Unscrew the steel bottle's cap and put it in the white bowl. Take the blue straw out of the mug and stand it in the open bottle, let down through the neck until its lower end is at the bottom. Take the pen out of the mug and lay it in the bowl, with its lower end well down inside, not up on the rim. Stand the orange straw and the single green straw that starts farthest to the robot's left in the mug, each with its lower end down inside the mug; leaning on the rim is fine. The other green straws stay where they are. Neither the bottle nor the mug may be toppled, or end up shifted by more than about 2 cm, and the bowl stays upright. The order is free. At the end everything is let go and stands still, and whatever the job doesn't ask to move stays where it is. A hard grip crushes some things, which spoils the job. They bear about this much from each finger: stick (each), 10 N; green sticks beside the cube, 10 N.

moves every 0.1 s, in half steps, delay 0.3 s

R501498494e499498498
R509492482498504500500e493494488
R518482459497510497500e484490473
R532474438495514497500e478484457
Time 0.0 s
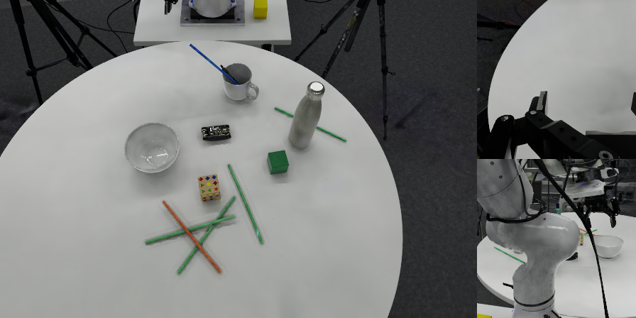C563 R438642441476597500593523472088e483539550

R542468422495518495500e473482442
R555464411493522494500e474482432
R569464400494524492500e474482421
R583466391494526492500e479486410
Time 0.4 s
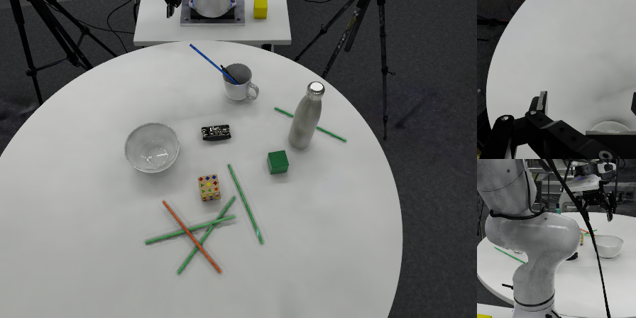C563 R444637429478598498590520462088e480537543

R599468387496528491500e486490402
R615470389496530491500e495496398
R628476394497530489500e505504398
R640484401497530489500e515510401
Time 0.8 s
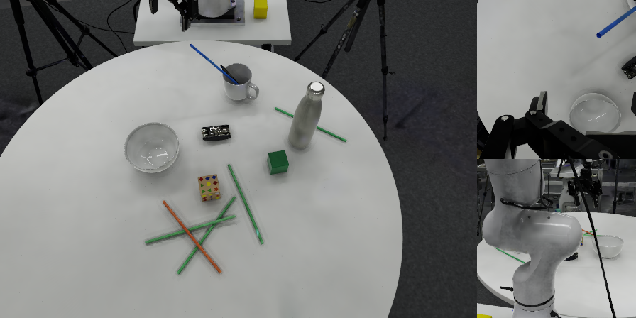C563 R461630407483598496582512444088e477534526

R649490409499530489500e523518401
R656494422500528490500e530524404
R656498436502526490500e538528413
R651504449502526492500e544532422
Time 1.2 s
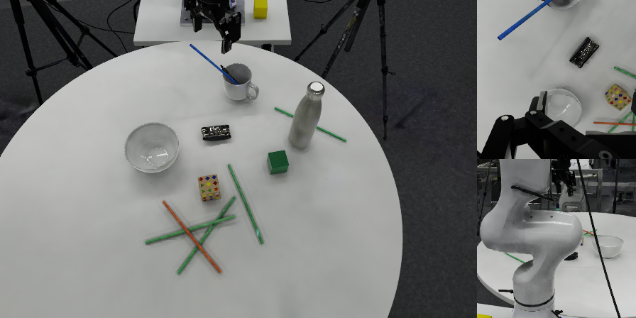C563 R491626386490599496568503427088e479536506

R644506462501524494500e548534434
R629510472501520494500e545534445
R612508483503518495500e540532456
R591508490503514495500e534528465
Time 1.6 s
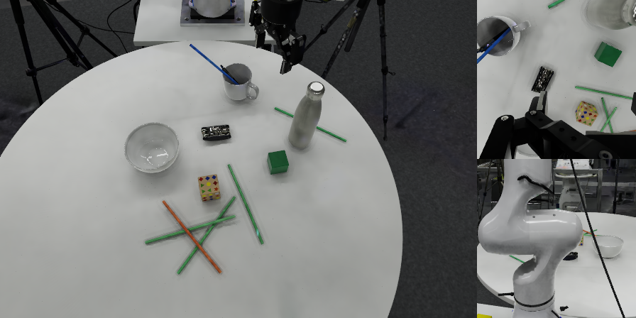C563 R525627375496600498553500415088e487542490

R565506494503510497500e525520475
R535504499502506499500e514512487
R513500499e505504495
hold
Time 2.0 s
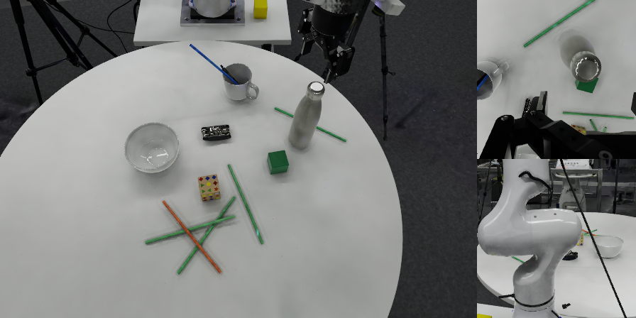C563 R545630373500600500543500410088e494547482

hold
hold
hold
R500518500500500500476
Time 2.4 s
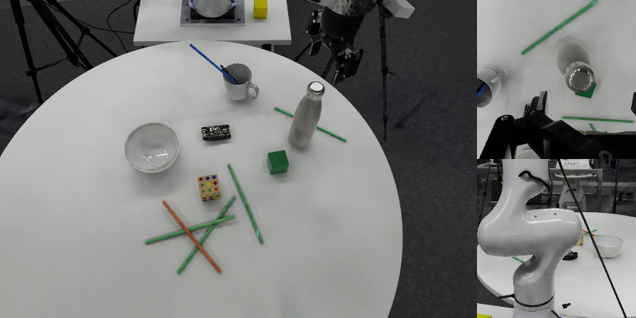C563 R546630373499600500543501410088e496548480

R498536500500500500476
R499560498498500500479
R499568498498500500489
R500570500
R500546500
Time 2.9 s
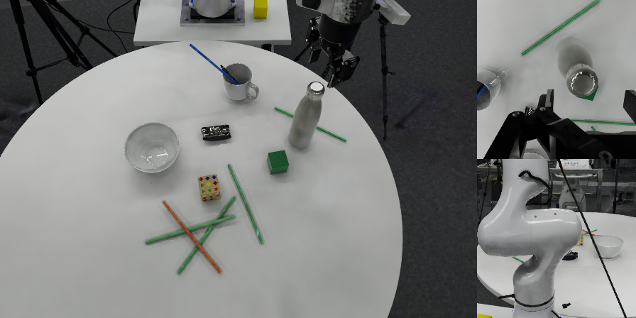C563 R546636373499600501543501410066e496549479

R500526500
R500504500
hold
R500500500500500500461
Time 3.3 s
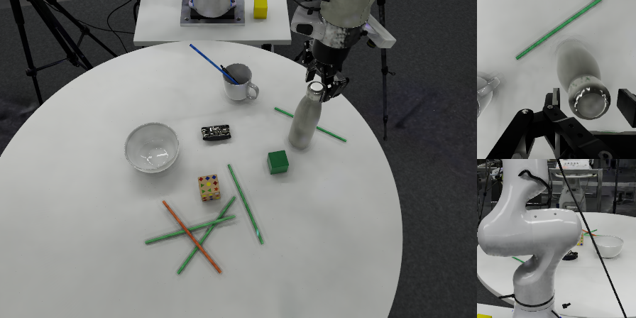C563 R546647373500600500543501410064e497550478

R500500500500500500461
R500500500500500500464
R500500500500500500474
R500502500500500500483
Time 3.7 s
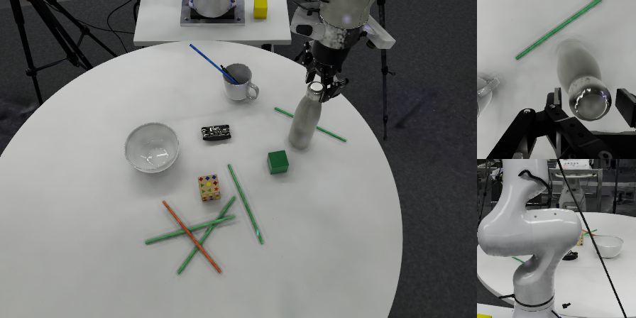C563 R546647373500600500543501410052e497550478

R500506500500500500483
R500508500500484500483
R500508500500468500490
R500508500500436500490
R500508500500408500490
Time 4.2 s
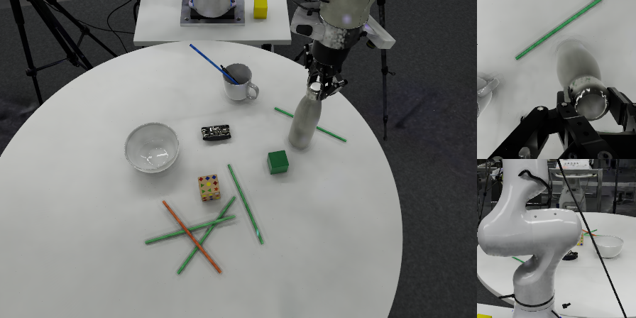C563 R546647373500600500547501412043e496550478

R498508500500402498490
R498508501500402498490
R500508502500402498490
R500508502500402500490
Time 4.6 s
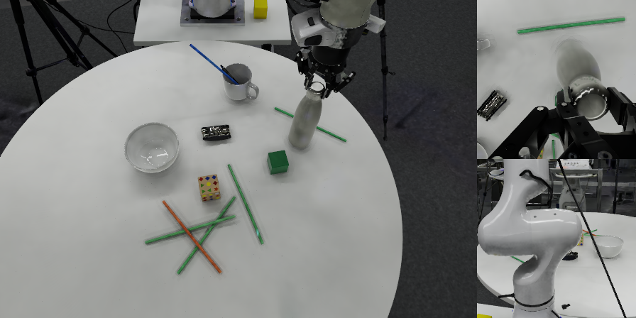C563 R546647373499600500590501456043e495550477

R500508502500402500490
R500508502500402500490
R498500500500446500490
R498492500502490500490
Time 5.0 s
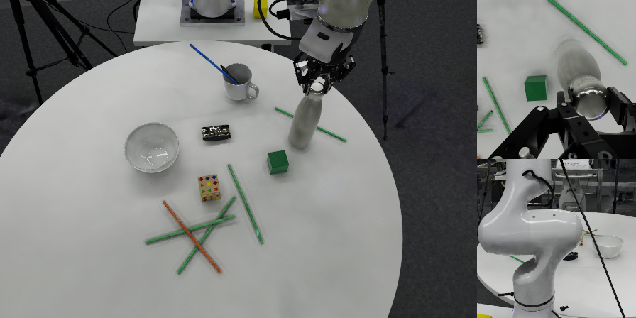C563 R546647373500600500595500530043e493550476

R500456500
R502424500
R500426502
R499454504
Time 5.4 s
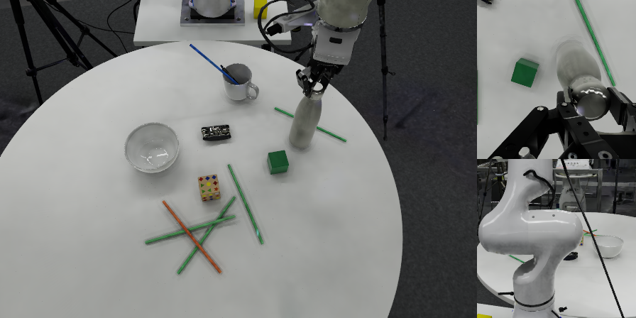C563 R546645372500600500585500552043e492550477

R500488500
hold
hold
hold
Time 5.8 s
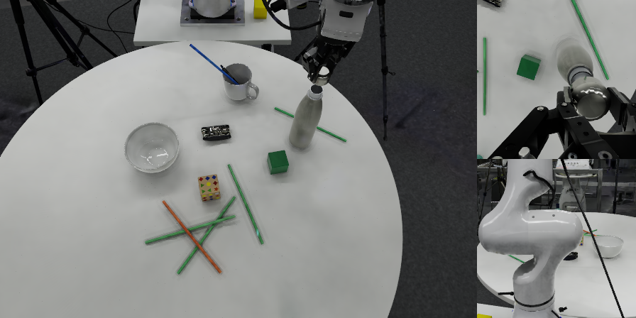C563 R546633373500600500586500552043e491548478

R482502498
R464504495
R442508492
R436508492
R432510493
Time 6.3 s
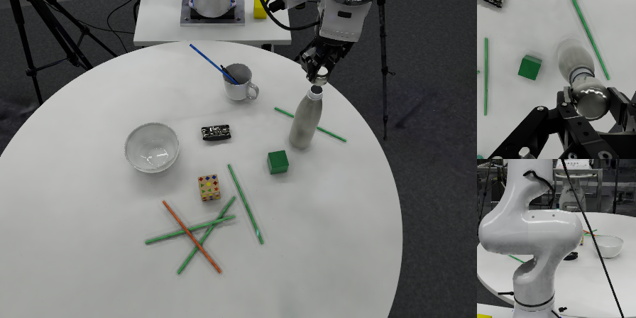C563 R542634372499600501586500552043e490548479

R432512493
R434514494
R436514492
R436518492
